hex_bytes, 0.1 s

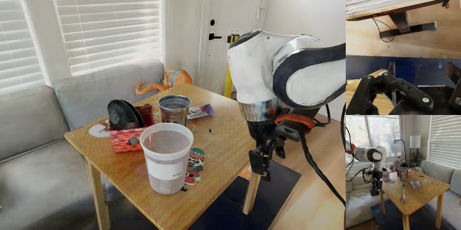R 264 418 419, 35 93 -12, -66 16 -74, 88. Camera 435, 0 52 85, 100 0 0

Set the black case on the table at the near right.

76A8316D87DF7577D4000
